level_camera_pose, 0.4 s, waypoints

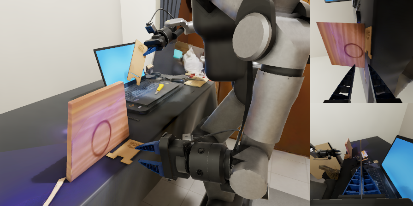R -51 169 1030, -52 32 -80, -80 16 58, 3. L -40 353 474, -86 21 47, 17 98 -11, 37. Camera 402, 0 38 92, 100 0 0
R487542508448532420420516558003 L490588368414521547517598489037

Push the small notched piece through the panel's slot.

R487542508448532420420516558000 L486598371414521547518598489035
